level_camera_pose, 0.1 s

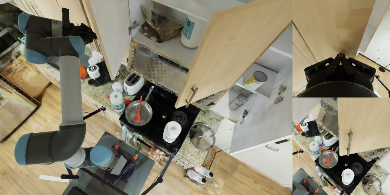R -234 560 625, 87 43 23, 25 0 -97, 1. Camera 1825, 0 89 46, 100 0 0
R441640406587543523525500403001

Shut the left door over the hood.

R447639405587544521524500403000
